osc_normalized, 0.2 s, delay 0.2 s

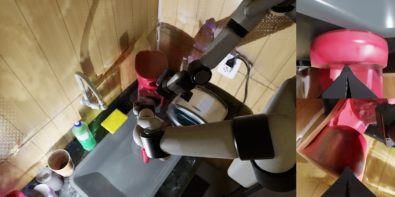R 425 -28 349, 68 -32 -66, -6 87 -49, 0. L 472 -29 155, 36 -58 -73, 85 52 0, 0. Camera 114 440 1064, 35 -43 -83, -78 -62 0

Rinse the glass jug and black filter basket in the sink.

[0.001, -0.006, 0.046, 0.000, 0.000, 0.000, 1.00, -0.001, 0.002, 0.000, 0.000, 0.000, 0.000, 1.00]
